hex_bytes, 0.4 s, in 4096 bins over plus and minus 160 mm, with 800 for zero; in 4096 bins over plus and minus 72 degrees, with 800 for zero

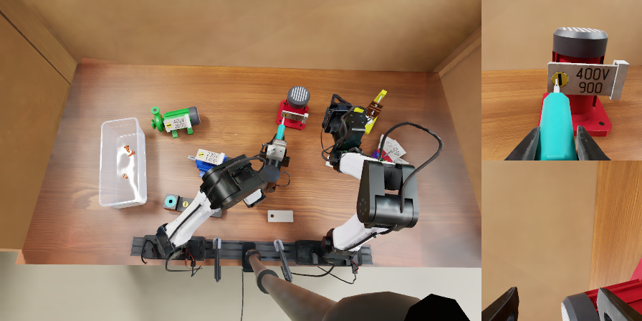R 305 764 503, -1 25 97, -6 97 -25, 53. L 128 836 409, 26 0 97, 96 -7 -26, 21. Camera 930, -1 93 36, 100 1 0

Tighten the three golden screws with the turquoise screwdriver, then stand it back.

8008008008008008006DF8098017E5800800800FFF
